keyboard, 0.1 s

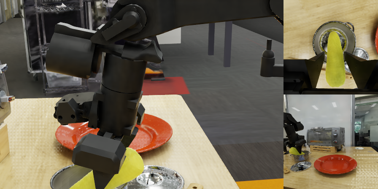R -54 292 558, -19 98 9, 18 -5 98, 52. Camera 360, 0 29 96, 100 0 0

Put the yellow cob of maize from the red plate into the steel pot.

> d4 r7 s1 x1
